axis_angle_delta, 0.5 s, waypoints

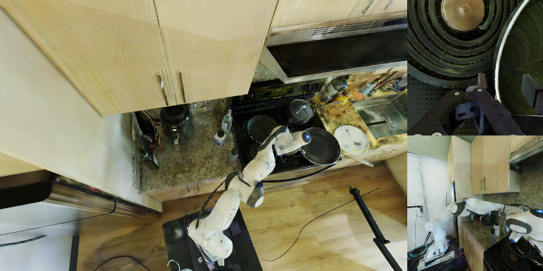R 444 -664 146, 35 10 -93, 94 -3 35, 44. Camera 54 12 1446, 42 -13 -90, -31 -95 0

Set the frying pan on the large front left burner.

position: 2.0 0.2 -5.5; rotation: -0.98 -0.03 0.18 1.5; gripper: 4.4
